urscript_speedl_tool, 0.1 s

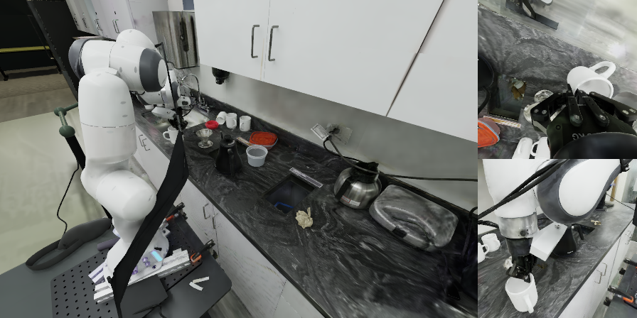R -338 546 984, 1 100 4, -88 -1 48, 8. Camera 661, 0 60 80, 100 -1 0

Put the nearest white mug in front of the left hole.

speedl(in_tool([0.085, -0.227, 0.009, 0.00, 0.00, 0.00]), a=5)
rq_move(255)
